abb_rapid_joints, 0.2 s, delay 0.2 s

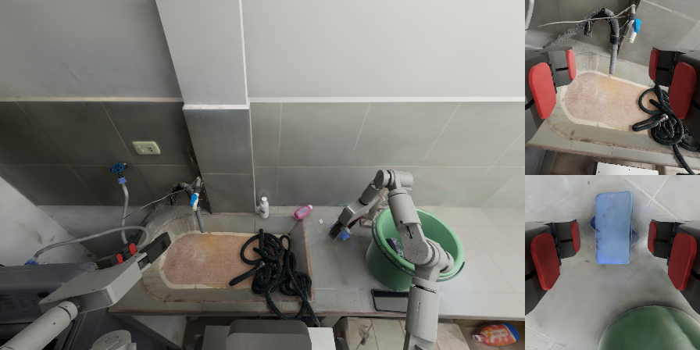R joints -152 -74 -60 25 -29 90 -37, 604 -379 47, 11 8 -99, 56 -83 0, 105. L joints 46 -71 -99 -105 -161 68 -29, 326 408 402, 82 -5 -58, 10 -97 22, 106. Camera -46 2 1109, 70 3 -71, 2 -100 -2
T_ROB_R: MoveAbsJ [-151.8,-73.7,-60.1,25.3,-28.8,90.3,-37.0], vmax, fine, tool0;
T_ROB_R: g_MoveTo 104.6;
T_ROB_L: MoveAbsJ [45.6,-71.2,-98.5,-104.6,-161.3,68.5,-28.7], vmax, fine, tool0;
T_ROB_L: g_MoveTo 106.0;

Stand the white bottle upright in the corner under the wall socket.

T_ROB_R: MoveAbsJ [-147.1,-74.9,-67.2,24.7,-21.9,93.6,-38.6], vmax, fine, tool0;
T_ROB_R: g_MoveTo 105.9;
T_ROB_L: MoveAbsJ [66.4,-76.5,-110.1,-104.6,-161.1,55.9,-36.3], vmax, fine, tool0;
